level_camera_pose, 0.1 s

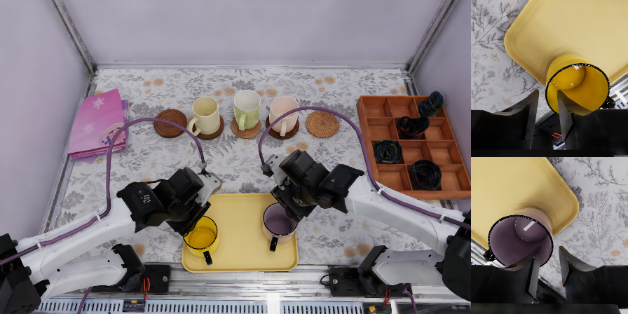R 131 860 351, -32 90 29, 67 0 74, 29. L -137 863 319, 30 90 30, 71 0 -70, 29. Camera 954, -2 86 51, 100 2 0
R533715338468590529567500574029 L466716330530590530571500430029

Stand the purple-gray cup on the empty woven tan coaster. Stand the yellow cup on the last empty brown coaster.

R531718340466589530567500574030 L467718331532589532571499429029
